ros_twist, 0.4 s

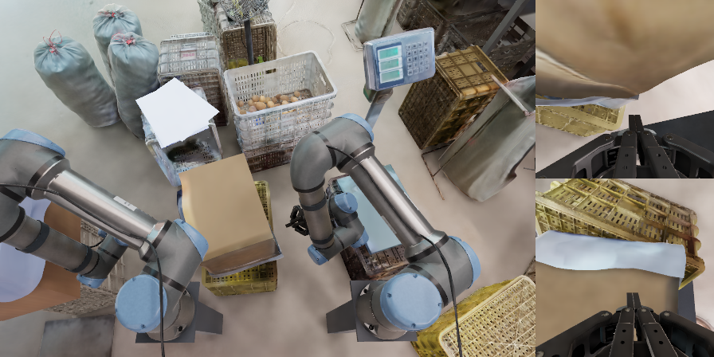R 353 -65 501, 1 64 -77, -91 -32 -27, 1. L 219 368 500, -20 -71 -67, -81 -27 53, 1. Camera -81 3 1733, 47 1 -88, -1 -100 -2

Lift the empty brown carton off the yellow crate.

right_twist: {linear: {x: -0.001, y: 0.005, z: -0.042}, angular: {x: 0.01, y: 0.00, z: -0.02}}
right_gripper: {position: 0.001}
left_twist: {linear: {x: -0.004, y: -0.003, z: -0.041}, angular: {x: 0.00, y: 0.00, z: 0.00}}
left_gripper: {position: 0.001}
